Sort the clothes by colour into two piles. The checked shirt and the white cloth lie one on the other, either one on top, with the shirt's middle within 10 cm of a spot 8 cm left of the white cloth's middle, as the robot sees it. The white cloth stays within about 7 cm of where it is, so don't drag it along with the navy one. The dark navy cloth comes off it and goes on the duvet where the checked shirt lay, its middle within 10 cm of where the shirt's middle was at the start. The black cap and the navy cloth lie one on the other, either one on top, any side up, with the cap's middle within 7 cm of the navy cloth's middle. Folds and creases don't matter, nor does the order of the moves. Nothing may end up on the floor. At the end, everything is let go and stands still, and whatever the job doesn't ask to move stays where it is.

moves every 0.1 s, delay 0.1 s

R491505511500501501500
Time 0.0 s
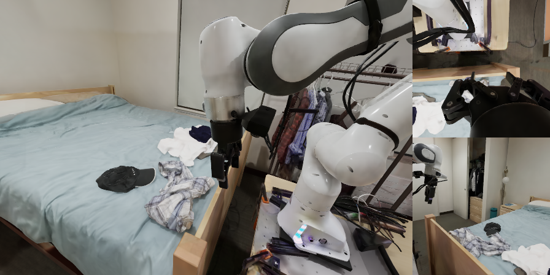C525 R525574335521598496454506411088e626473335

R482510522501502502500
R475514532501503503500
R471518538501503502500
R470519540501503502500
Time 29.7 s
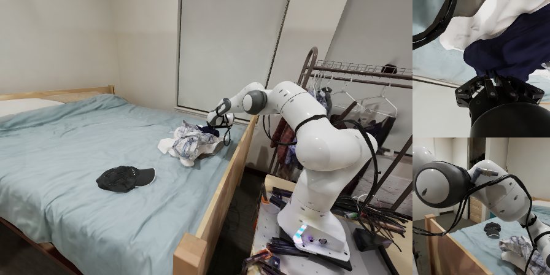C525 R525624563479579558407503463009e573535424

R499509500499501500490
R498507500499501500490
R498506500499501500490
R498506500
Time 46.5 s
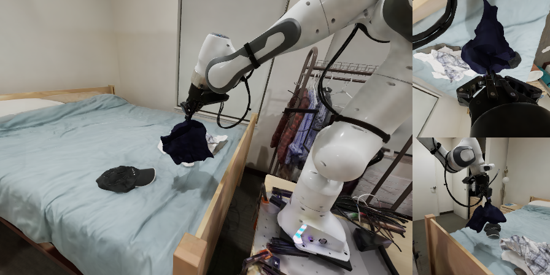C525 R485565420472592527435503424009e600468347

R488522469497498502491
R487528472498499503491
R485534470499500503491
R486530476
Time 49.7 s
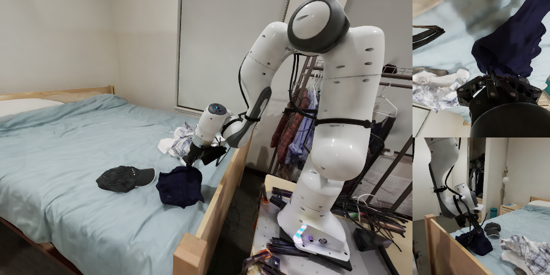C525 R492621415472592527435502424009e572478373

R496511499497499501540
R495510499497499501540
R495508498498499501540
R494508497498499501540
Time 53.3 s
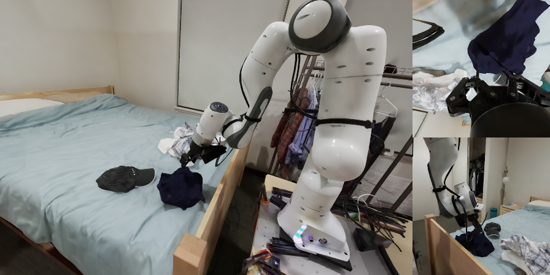C525 R490616412468592524435498424066e575476370

R504456490501493496500
R487466493501487495500e519489469
R473476496501482495500e503496483
R470487497500481495500
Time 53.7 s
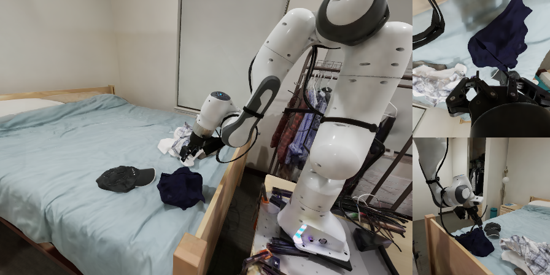C525 R488606411468592523441500419066e581472363

R461498500499481495500
R454505503499481495500
R450510506498482495500
R445514507497482495500
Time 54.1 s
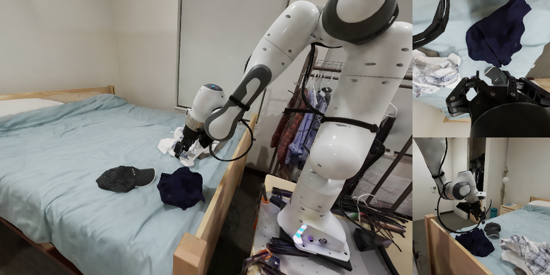C525 R479603411468593519457503410066e579473363

R442516509496481496500
R443516509496482496500
R442515509496482496500
R440515508496482497500
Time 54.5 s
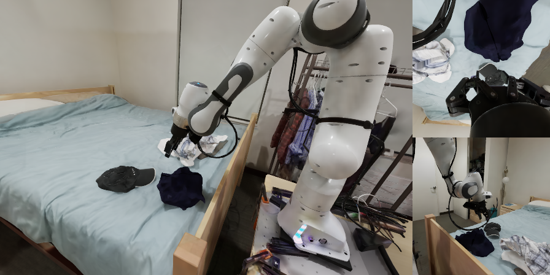C525 R466604413469594513474505404066e571477369

R442514507496482497500
R441514506495482497500
R440514507495482497500
R441513507495482497500
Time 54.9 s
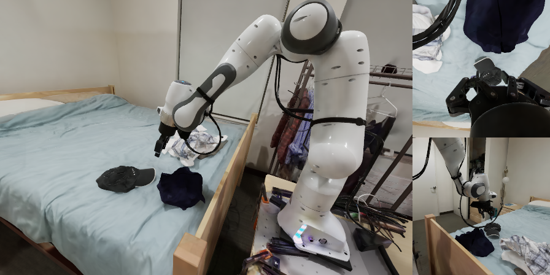C525 R452606414471595508491505401066e564483376

R440514507495482497500
R440514507495482497500
R443514508496483498500
R454513507496487499500
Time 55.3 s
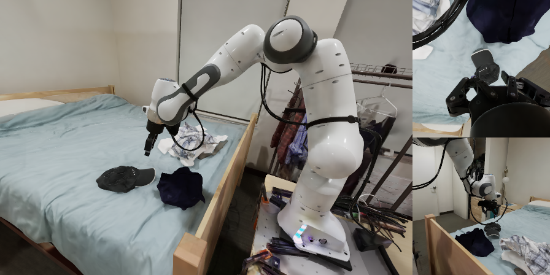C525 R439607416474597501508504400066e556491383

R459513506497488499500
R464512504497489499500
R466511502497490499500
R468510502497491499500
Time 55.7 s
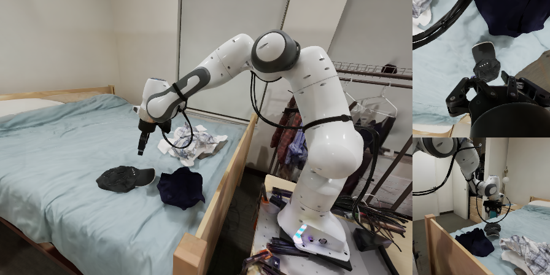C525 R431608417475597498518503402066e551497387

R472509502497492499500
R475509502497493499500
R477509501497494499500
R479509501497494500500
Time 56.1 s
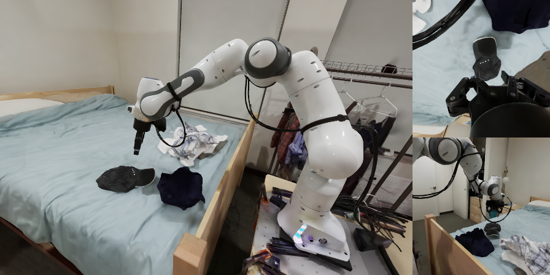C525 R426608418477597496523502403066e548502388

R479509501498494500500
R481509500498495500500
R484509500497496500500
R487508499497497500500
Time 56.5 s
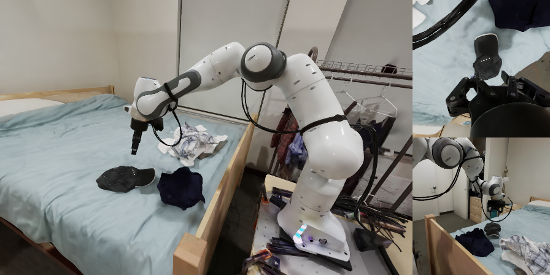C525 R423609418477597496526502404066e546504389

R490508500497497500500
R491507499498498500500
R491507499498498500500
R492507499498498500500
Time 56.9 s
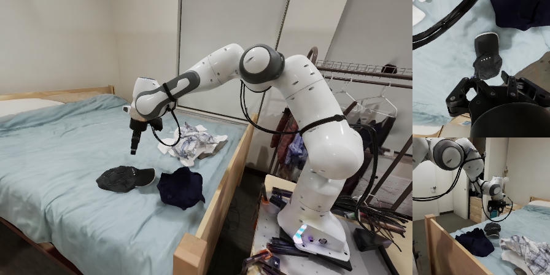C525 R423609418477597495527502404066e545506389

R492506499
R494505500
R496502500
R498500500
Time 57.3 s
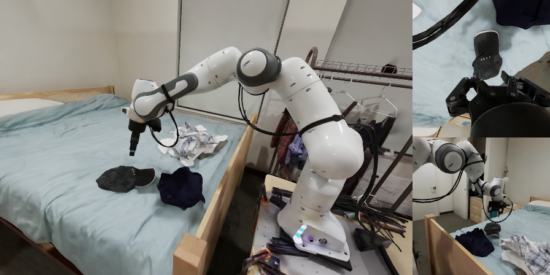C525 R421611418477597493529500404066e544508390

R500498500
R501497499
R501498499
R502499499
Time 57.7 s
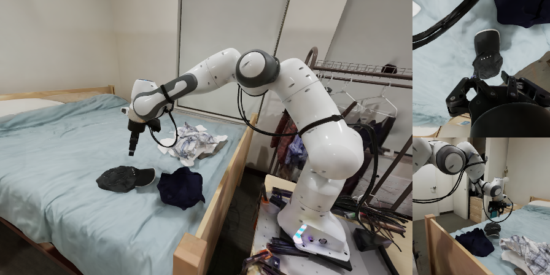C525 R420611418477597493529500404066e543509390

R502499499
R502499500
R502499500
R502499500
R502499500
R498514499500498500500
R494528498499495500500
R491539497499493500500
R486548498499492501500
R481552500500492502500
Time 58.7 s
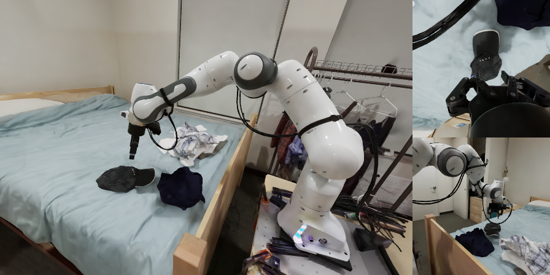C525 R421618416479597490534498406066e542513391

R478549503501493503500
R477548504501493504500
R477545505501494504500
R480534506502495504500
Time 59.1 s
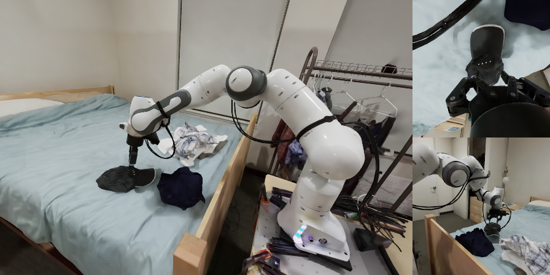C525 R418632415480597487541497409066e538523393

R481530506502497503500
R482526505502499503500
R484522505502500503500
R486521505502500503500
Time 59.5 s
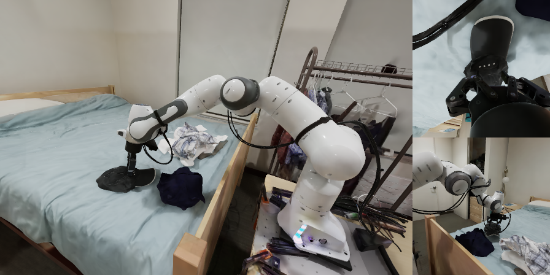C525 R415639414479597486544497410066e535530393

R487519506503500503500
R488518507503500502500
R488516506503500502500
R489514506502500502500
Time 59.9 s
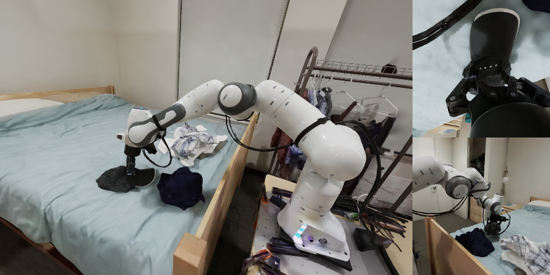C525 R414643414479597487544497410066e533534392

R490514506502500502500
R491514506502500502500
R492514506502500502500
R493512506502500502460
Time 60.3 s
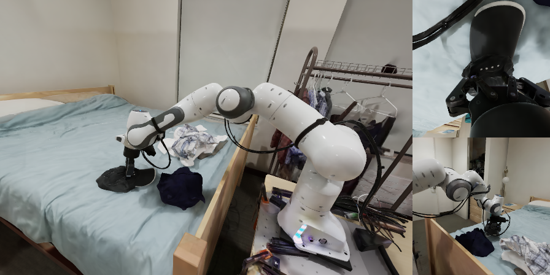C525 R413645414479597486544497410066e533537392

R493509506503501502460
R493507506503501502460
R493506506503501502460
R493506506502501502460
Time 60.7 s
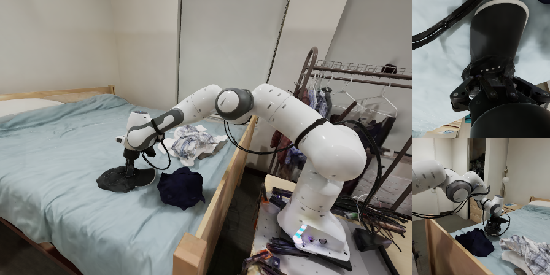C525 R412646414478597487544498410031e532538392

R494507505502501502464
R495507504502501501473
R497507501501500501482
R498506500501500500486
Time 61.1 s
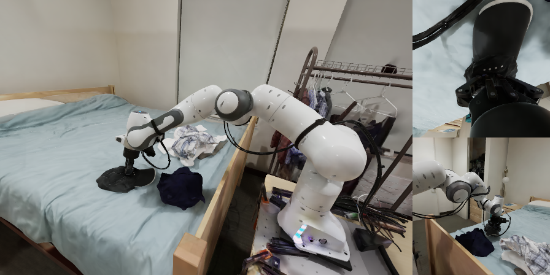C525 R411646415478597488544499410013e532539391

R498506500500501500487
R499506500500501500488
R499505500500501500489
R499505500500501500489
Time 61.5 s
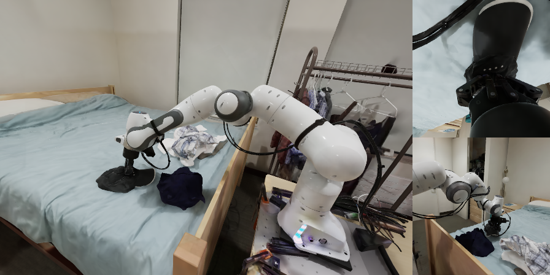C525 R411647415477597488544500410010e532539391

R499505500
R499505500
R500505500
R500504500
R500504500
R500504500
R500504500
R500504500
R500504500
R500503500
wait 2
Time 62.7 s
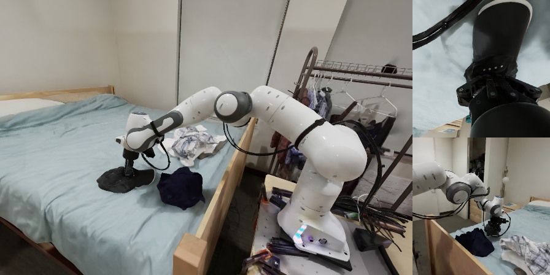C525 R411648415477597489544500410009e532540391

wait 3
R503488501
R506476502
R511460503
R516445503
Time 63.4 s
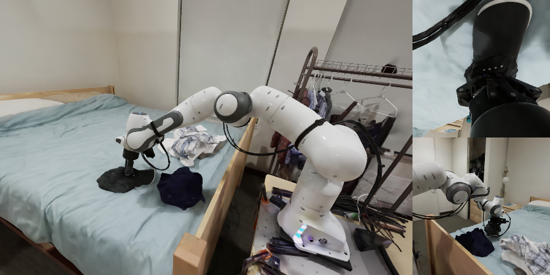C525 R410647416477597489543500410009e532538391

R524429503
R531418500
R531434497
R536434494498498497491
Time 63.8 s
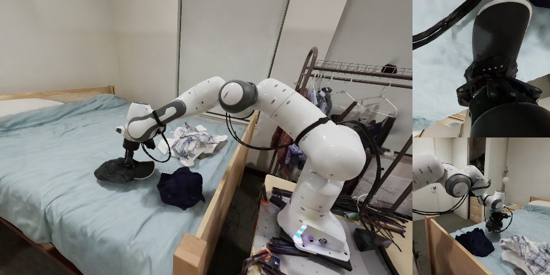C525 R411630419474596491542503409009e536528393

R539434491498498497491
R534447490497498497491
R531461489497498496491
R526475488497498496491
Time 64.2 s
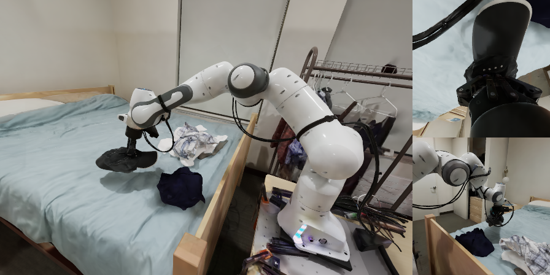C525 R415618420474596491542503409009e540518393

R522484488497498497491
R519487488497498498491
R517486490497499498491
R515485492498498498491
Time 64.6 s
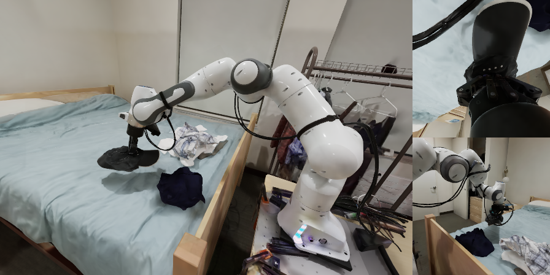C525 R418617419475596490542501409009e542515393

R513488493
R509493493
R505498495
R502502497
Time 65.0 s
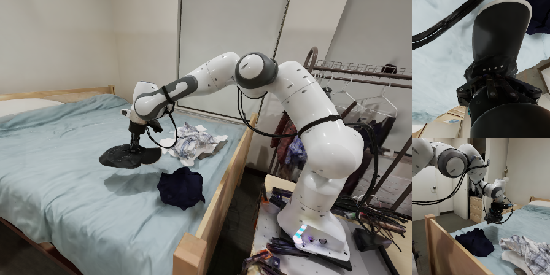C525 R421613417477597489543500410009e544511393

R499504500
R497503501
R496502502
R496501502
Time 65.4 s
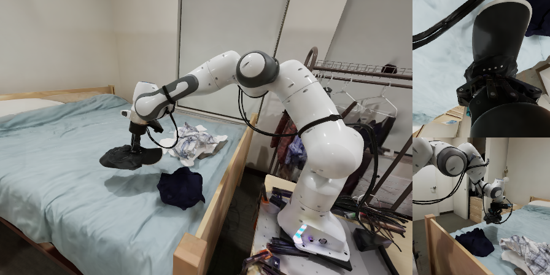C525 R422613417478597489544500410009e545510393

R496501502
R496501502
R496501502
R496501502
R496501502
R510498500500504501491
R525496497500508501491
R540493494500511501491
R541492493500510499491
R549487490501511498491
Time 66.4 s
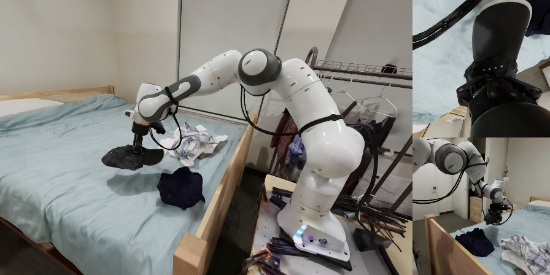C525 R426614417475596489538499408009e548506393

R554485488501512498491
R560484486501513499491
R552487487501510499491
R556489488502511498491
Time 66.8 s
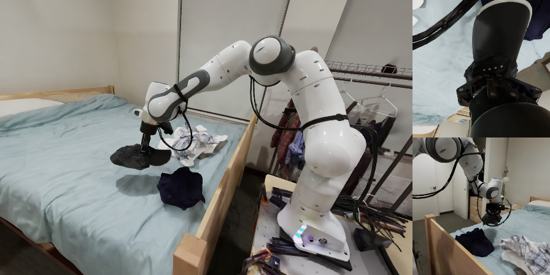C525 R436611416474596491529499404009e555497390

R558491487502512498491
R562492486502513499491
R552492488502511499491
R554493488502511499491
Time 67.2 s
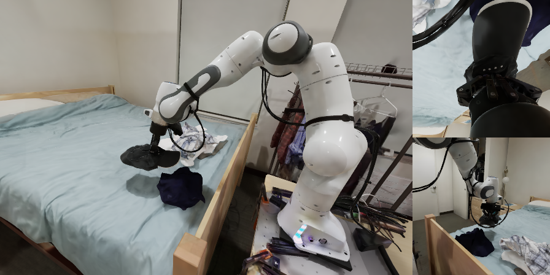C525 R448610414474596493520499402009e561489386

R556494488501512499491
R561496487501513499491
R552497489502511499491
R553498489502511499491
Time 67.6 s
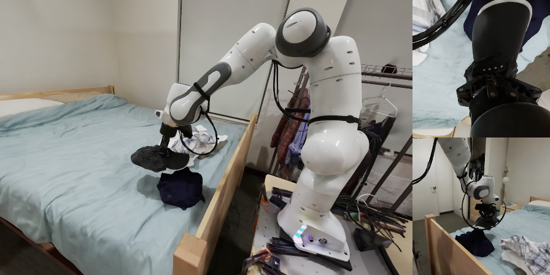C525 R460610412474596495510498401009e568483381

R555498488502512499491
R559500488502513499491
R549499490503510499491
R549504491503510498491
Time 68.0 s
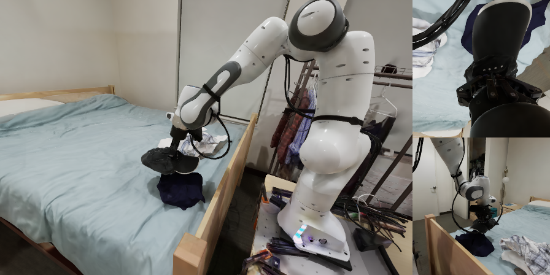C525 R472611410473596498501498400009e573478376

R547508491502511499491
R539508492502510499491
R531513493502507499491
R523516494502505499491
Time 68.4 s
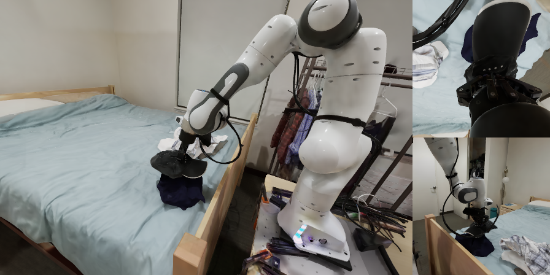C525 R481614409474597500494498400009e575476373

R518517496502503499491
R514514498
R510515498
R507515497
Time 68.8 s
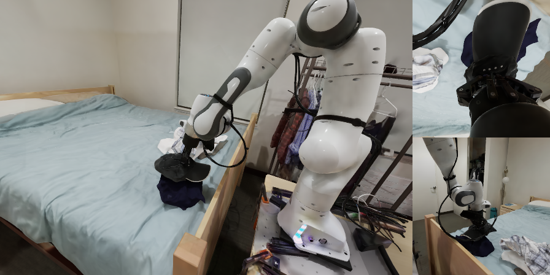C525 R484618409474597501492499400009e575477374

R506515496
R505515496
R505514496
R505514497
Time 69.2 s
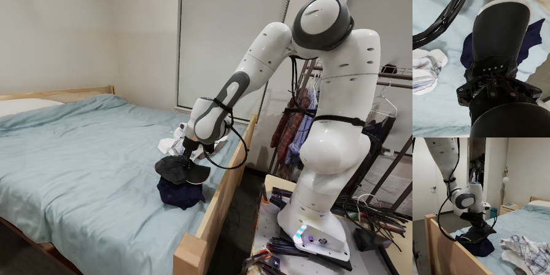C525 R484621408474597501492499400009e573478376

R505513497
R505510497
R504507497
R504504497
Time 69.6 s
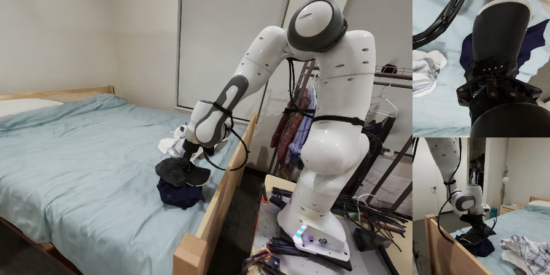C525 R484624408475597501492499400009e572479377

R504503497
R504503497
R504503497
R504503497
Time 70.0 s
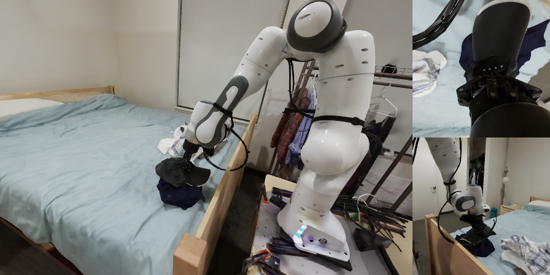C525 R484624408475597502492499400009e571479377

R503502497
R503501498
R502501498
R502500499
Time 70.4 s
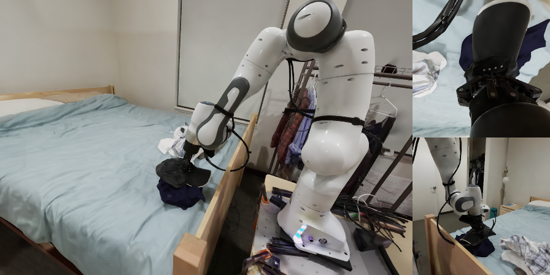C525 R485624408475597502491500400009e571479377

hold
hold
hold
hold
R500499500500500500540
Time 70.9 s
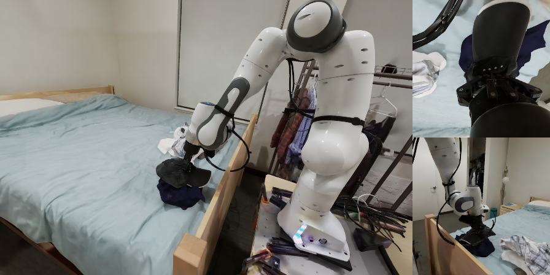C525 R485625408475597502491500400009e571479377

R500499500500500500540
R500499500500500500540
R500499500500500500540
R500499500500500500538
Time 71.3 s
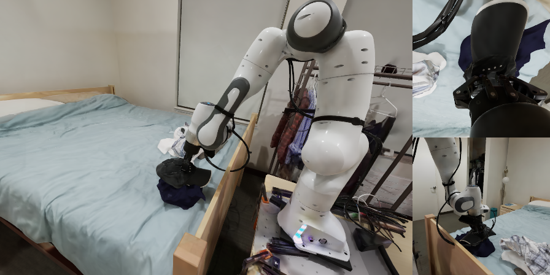C525 R485625408475597502491500400036e571479377

R500499500500500500530
R500499500500500500521
R500499500500500500512
hold
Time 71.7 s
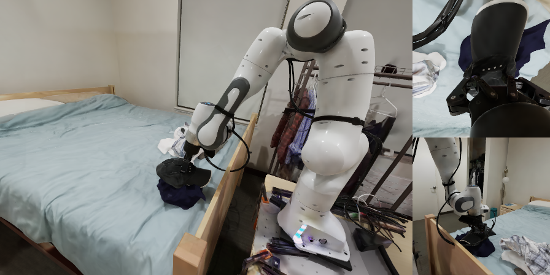C525 R485625408475597502491500400066e571479377

hold
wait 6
R504476500500500500507
R507453499500500500507
R512433500500500500513
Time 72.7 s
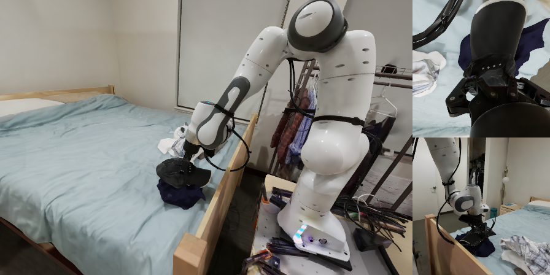C525 R484621407474596501490499400073e574477373

R518421500501499499508
R522418499502499498514
R523418498503499498507
R519442497503499499505
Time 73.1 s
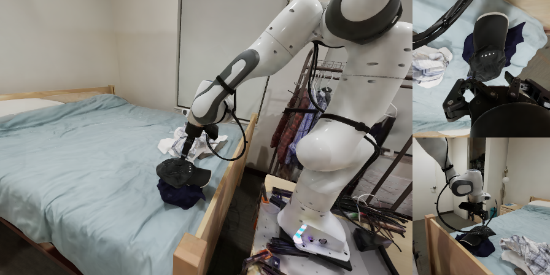C525 R487598408474597501490498401088e584471356

R513466498
R509488498
R505501498
R502504498497498500500
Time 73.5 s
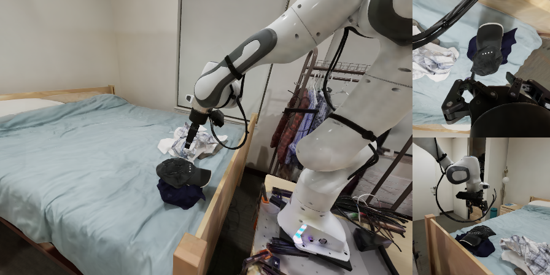C525 R490588407475597505490502401088e589469343

R500503499497498501500
R498501500
R498501501
R497501500
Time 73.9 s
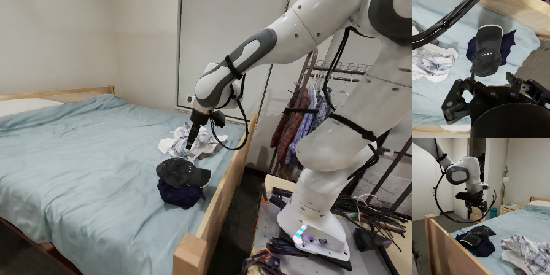C525 R491589407474597503491501400088e589469343

R497501499
R496500499
R496499500
R496498500
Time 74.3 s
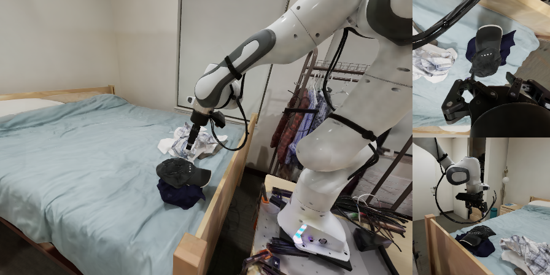C525 R491590407474597502491500400088e589469344

R497498501
R498499501
hold
hold
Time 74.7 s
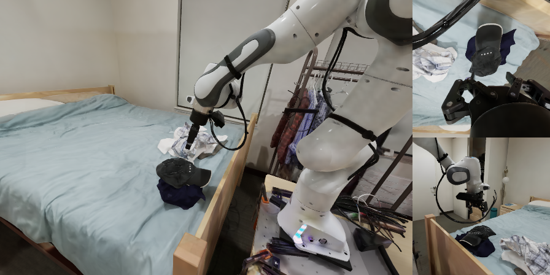C525 R490589407474597502491500400088e589469344

hold
hold
hold
hold
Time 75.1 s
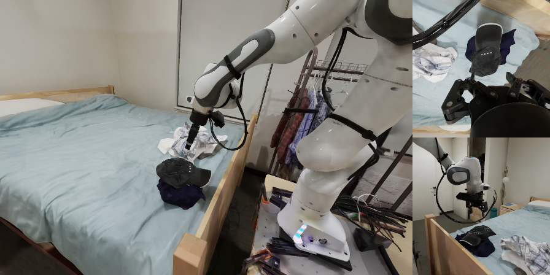C525 R490589407474597502491499400088e589469344

hold
hold
hold
hold
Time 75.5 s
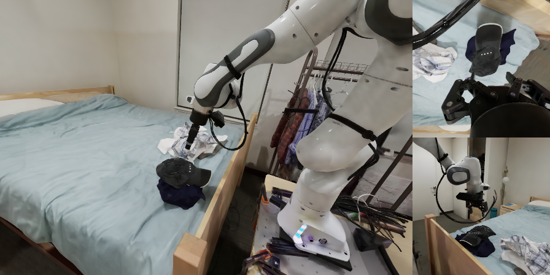C525 R490589407474597502491499400088e589469344

hold
hold
hold
hold
